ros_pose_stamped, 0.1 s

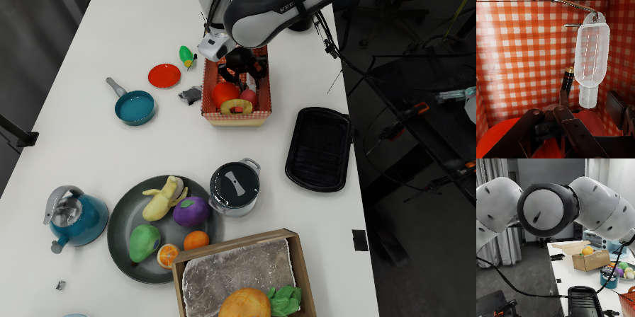R 566 -375 36, -22 17 -96, -86 43 28, 45. Camera 838 122 677, -19 -41 -89, -90 43 0
pose: {position: {x: 0.5655, y: -0.3752, z: 0.0362}, orientation: {x: 0.517, y: -0.844, z: -0.131, w: 0.052}}
gripper: {position: 0.0449}

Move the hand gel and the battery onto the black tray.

pose: {position: {x: 0.5779, y: -0.3825, z: 0.0252}, orientation: {x: 0.523, y: -0.843, z: -0.123, w: 0.034}}
gripper: {position: 0.0457}
